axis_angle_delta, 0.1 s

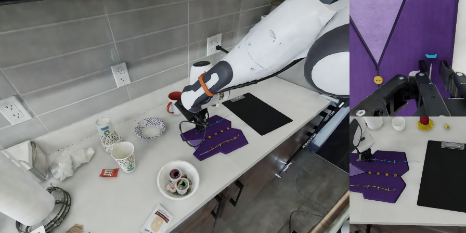R 641 113 18, 0 0 -100, 100 -7 0, 23. Camera 159 500 631, 67 -35 -65, -51 -86 -6

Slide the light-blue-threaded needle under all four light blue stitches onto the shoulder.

position: -0.3 -1.1 0.3; rotation: 0.69 0.12 0.71 0.1; gripper: 2.2
